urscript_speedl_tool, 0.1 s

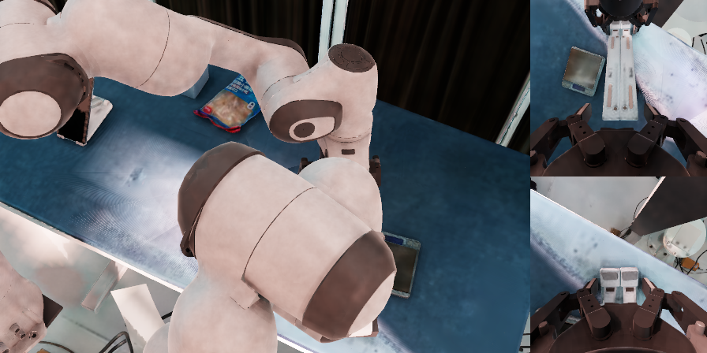R 138 1180 441, -1 100 0, -100 -1 -3, 72. L 138 1044 630, 2 99 -13, -100 2 -3, 85. Camera 1193, 0 84 54, 100 0 0

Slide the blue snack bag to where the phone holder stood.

speedl(in_tool([0.000, 0.000, 0.000, 0.00, 0.00, 0.00]), a=5) # right
rq_move(1) # right
speedl(in_tool([-0.217, -0.001, -0.081, 0.00, 0.00, 0.00]), a=5) # left
rq_move(0) # left
